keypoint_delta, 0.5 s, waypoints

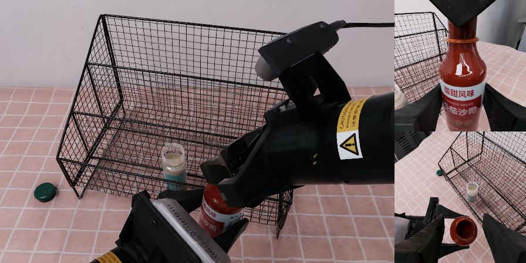R 31 261 211, -56 70 45, 71 13 69, 51. L 23 355 202, 73 24 65, 66 5 -75, 50. Camera 510, -1 73 69, 100 2 0

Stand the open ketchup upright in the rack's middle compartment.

R499510500540512533468498462 L500500500473497531526502470
